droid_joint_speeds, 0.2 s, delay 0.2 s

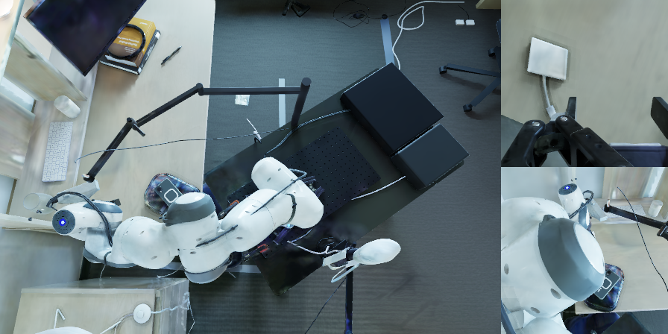R joints 10 46 -44 -102 22 142 -119, 567 -380 100, -5 -30 -95, -98 21 -1, 74. Camera 197 93 1291, -16 -23 -96, -83 56 0

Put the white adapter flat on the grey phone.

[-0.23, 0.27, 0.06, 0.50, 0.03, -0.24, 0.11, 0.15]
